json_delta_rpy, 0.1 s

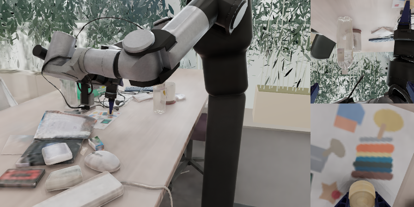R 484 -35 21, 19 7 -98, 35 -94 0, 29. L 368 171 215, -8 -85 -53, 100 -9 -1, 103. Camera -87 1016 450, 29 -90 -31, -95 -31 0

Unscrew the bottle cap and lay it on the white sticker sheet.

{"right": {"position": {"x": 0.1, "y": -0.5, "z": 0.2}, "grip": 0.00}}
